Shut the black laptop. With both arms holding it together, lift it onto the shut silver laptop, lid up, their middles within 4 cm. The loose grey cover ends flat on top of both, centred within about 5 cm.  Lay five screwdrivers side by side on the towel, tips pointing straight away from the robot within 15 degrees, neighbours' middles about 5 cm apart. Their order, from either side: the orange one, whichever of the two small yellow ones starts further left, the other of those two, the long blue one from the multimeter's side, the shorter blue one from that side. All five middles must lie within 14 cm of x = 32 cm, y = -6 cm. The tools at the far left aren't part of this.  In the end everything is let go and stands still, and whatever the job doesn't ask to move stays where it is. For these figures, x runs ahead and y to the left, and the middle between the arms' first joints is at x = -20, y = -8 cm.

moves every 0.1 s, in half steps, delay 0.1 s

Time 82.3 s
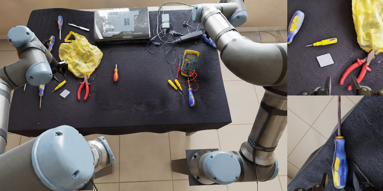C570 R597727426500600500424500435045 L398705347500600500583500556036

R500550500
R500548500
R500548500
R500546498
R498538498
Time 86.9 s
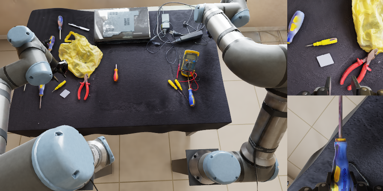C570 R599725424500600500425500434032 L398705347500600500583500556036

R356440471500432500490
R308420453500406500490
R272406432500386500490
R316424441500406500490
R305420426500398500490
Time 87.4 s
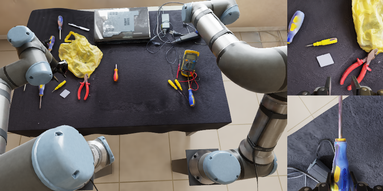C570 R573714419500600501459500409032 L398705347500600500583500556036

R305420412500394500490
R299416397500388500490
R306418390500388500490
R333430395500400500490
R375448414500422500490
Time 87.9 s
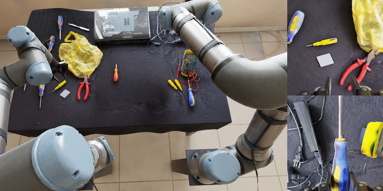C570 R548703407500600501507501400032 L398705347500600500583500556036

R418466442498448500490
R452482464498470500490
R476492479498484500490
R489498489500494500490
R495500493
